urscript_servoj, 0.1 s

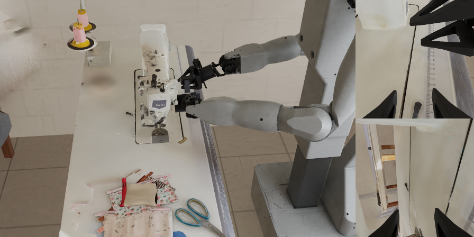R joints 12 -13 11 101 -100 10 -17, 567 -195 61, 93 4 -36, -36 -2 -93, 41. L joints 24 17 -43 -71 5 6 53, 574 -100 44, 8 -88 -47, -100 -8 -2, 41. Torso joints -240. Base. Camera 762 1348 1129, -9 -77 -63, -99 11 0
servoj([0.2167, -0.2187, 0.1888, 1.7552, -1.7508, 0.1733, -0.2947]) # right
rq_move(140) # right
servoj([0.4138, 0.2884, -0.7418, -1.2346, 0.0788, 0.1063, 0.9166]) # left
rq_move(138) # left
set_torso([-0.240])
set_base([0.000, 0.000, 0.0000])

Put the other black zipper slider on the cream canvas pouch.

servoj([0.2167, -0.2176, 0.1888, 1.7552, -1.7493, 0.1733, -0.2952]) # right
rq_move(135) # right
servoj([0.4139, 0.2833, -0.7455, -1.2132, 0.0763, 0.0807, 0.9166]) # left
rq_move(135) # left
